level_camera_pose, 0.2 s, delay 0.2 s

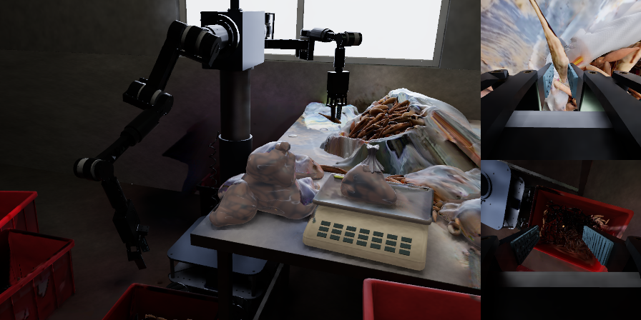R -313 769 1180, 21 96 19, 5 19 -98, 68. L 444 483 1917, 1 100 -4, 90 2 44, 22. Base. Camera 641, 0 34 94, 100 0 0
R422692545521596519505519402068 L611621729501600496590502544022 B500500500

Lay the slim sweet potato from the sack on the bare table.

R422692545521596519505519402070 L589625729499600499588501548017
